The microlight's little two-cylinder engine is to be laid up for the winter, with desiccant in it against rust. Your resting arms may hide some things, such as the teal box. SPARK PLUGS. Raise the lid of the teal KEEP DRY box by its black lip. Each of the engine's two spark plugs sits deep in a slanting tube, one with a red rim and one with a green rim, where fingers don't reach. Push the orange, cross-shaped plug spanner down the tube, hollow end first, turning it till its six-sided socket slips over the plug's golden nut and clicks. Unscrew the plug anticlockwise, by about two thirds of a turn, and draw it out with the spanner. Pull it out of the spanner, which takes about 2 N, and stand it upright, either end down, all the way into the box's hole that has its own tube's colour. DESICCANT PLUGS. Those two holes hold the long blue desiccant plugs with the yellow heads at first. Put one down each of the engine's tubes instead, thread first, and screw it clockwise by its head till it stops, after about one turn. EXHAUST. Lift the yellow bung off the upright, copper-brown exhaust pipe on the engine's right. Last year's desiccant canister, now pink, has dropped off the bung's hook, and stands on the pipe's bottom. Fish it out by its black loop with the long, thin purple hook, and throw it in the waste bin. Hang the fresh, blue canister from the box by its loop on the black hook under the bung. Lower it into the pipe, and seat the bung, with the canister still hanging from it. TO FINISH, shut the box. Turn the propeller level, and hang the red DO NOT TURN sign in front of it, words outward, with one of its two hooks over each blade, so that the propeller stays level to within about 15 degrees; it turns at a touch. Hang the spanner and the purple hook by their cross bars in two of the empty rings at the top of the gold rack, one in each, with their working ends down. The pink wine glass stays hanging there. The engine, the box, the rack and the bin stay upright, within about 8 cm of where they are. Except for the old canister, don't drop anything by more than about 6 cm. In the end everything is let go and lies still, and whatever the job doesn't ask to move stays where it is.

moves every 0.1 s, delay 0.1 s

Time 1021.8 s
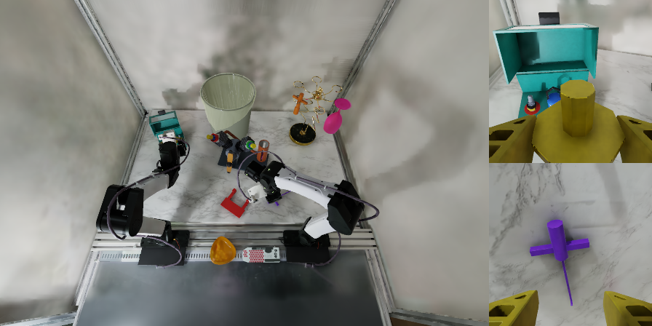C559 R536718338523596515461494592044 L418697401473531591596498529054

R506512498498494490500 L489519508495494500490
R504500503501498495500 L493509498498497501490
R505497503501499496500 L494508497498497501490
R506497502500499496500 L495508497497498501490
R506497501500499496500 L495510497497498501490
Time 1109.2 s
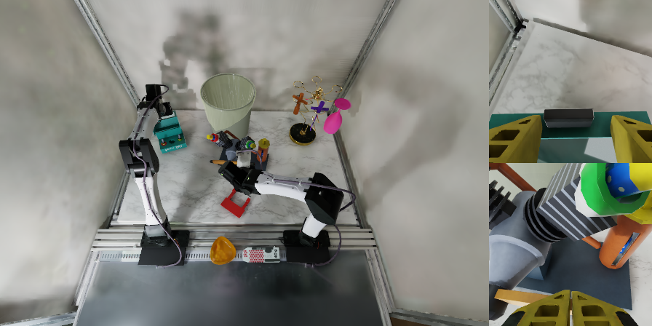C559 R505699372507551586600494495000 L397697444477572565594499534048

R499503503501500506500 L497504499
R498503503502500507500 L499499498
R499505502502499506500 L499499498
R499505502501499506500 L500499499
R498501503501499506500 L500499499
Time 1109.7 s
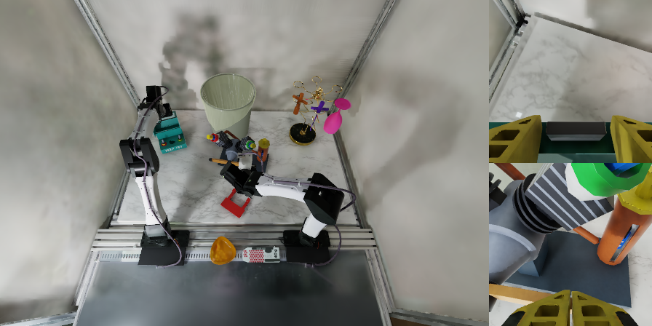C559 R507703371507552585600494495000 L396699444476573564594500535048

R496498504502500506500
R495496504502500506500
R495496503502500506500
R495497503502500506500
R495497503502500506500
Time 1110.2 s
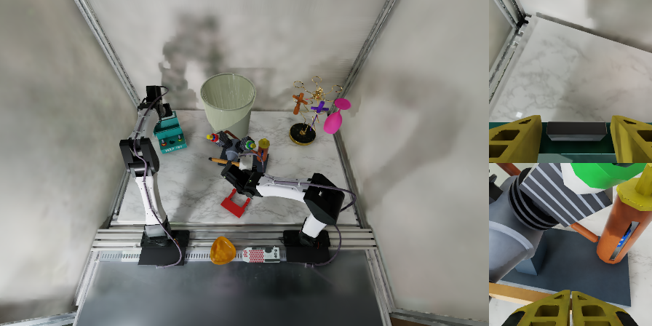C559 R507703372507551586600495495000 L396699444476573564594500535048

R496497503501500505500
R497497502501500504500
R498498501
hold
hold
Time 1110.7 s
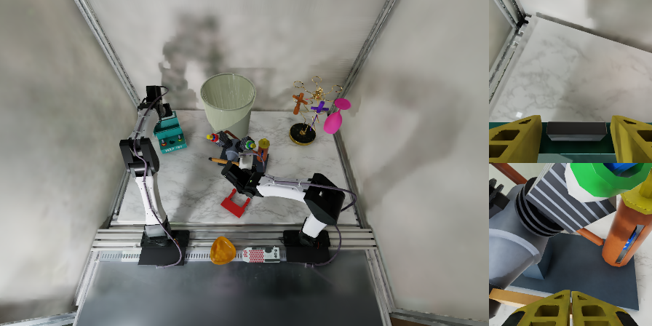C559 R506702372505550586600499495000 L396699444476573564594500535048

hold
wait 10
R501501500499500500509 L501499499500500500495
L500499499500500500495
L501499499500500500495
L500499499500500500495
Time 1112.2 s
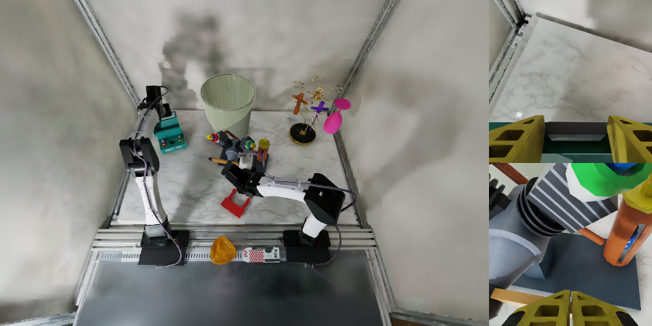C559 R506702372504550586600500495000 L396699444476573564594500535042

L501499499500500500495
L501499499500500500495
L500499499500500500495
L500499499500500500495
L501499499500500500495
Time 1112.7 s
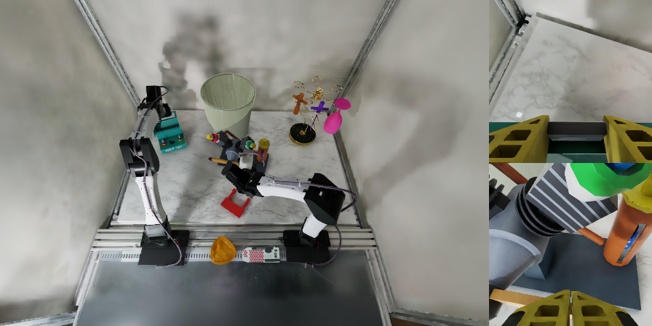C559 R506702372504551586600500495000 L396699444476573564594500535036

L501499499500500500495
R502495495 L502496494500500500509
R503490490500501498500 L504492489
R505486480499501498500 L507489484
R505483472498502498500 L508486482499500500500
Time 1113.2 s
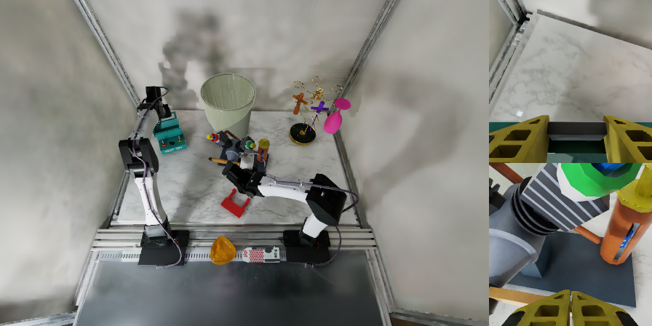C559 R508701371505552585600499494000 L396699441476574563593500536036

R496481464496501501500 L510484479
R490479462494501503500 L511482476500500500500
R487490467489504506540 L514484473499500500500
R486502473484505507540 L516486474499501499500
R485514477479506507521 L517490475
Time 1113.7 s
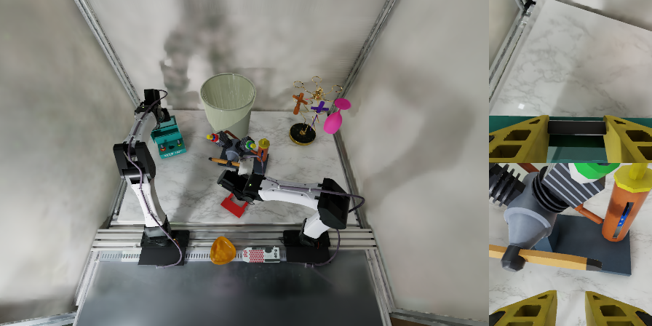C559 R504695359502559581600505494028 L398696432476576561593500536036

R483525478476506506500 L517494474498501499500
R481532477474507504500 L517501475497501498500
R481533477473508504500 L517507476496500498500
R482530478474509504500 L517513475495501498500
R483529478474510504500 L518519474493501497500
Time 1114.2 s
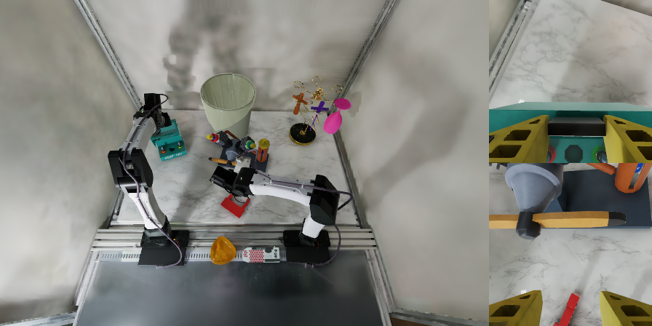C559 R496701352499580560597516481039 L402693421477577560593500536036

R485528478474512503500 L518526476492501496500
R485528480474513502500 L518532476490501496500
R486528480474514500500 L518540476488501495500
R488527480475513499500 L518546476486501495500
R493523482480510498500 L517547478486501495500
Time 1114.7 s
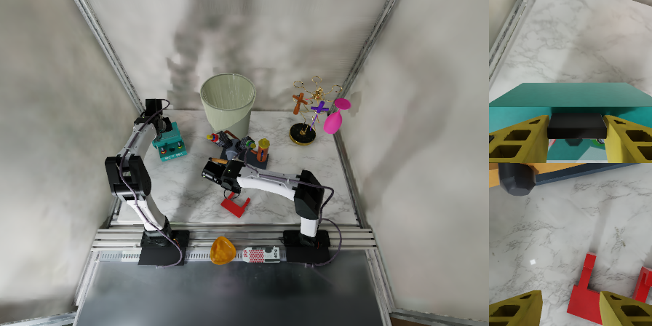C559 R489706348499592538592516464039 L404694416476576561593499537036

R495521483481510497500 L516549478484501494500
R495520484483509497500 L517553478483502494500
R493520486483509497500 L517555477482502494500
R497519487486507496500 L517556477481502494500
R498518489488506495500 L517557477480502493500
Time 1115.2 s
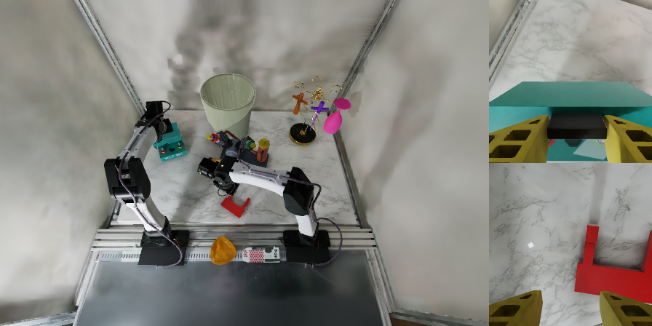C559 R485711344499598519586511450039 L404694415475574563593499537036

R498516491489505495500 L517559476479502493500
R496517493490505496500 L517561476479502493500
R496518494490505495500 L517563475479502493500
R497518493490505495500 L518564474478502493500
R498516494491503495500 L518564474478502493500
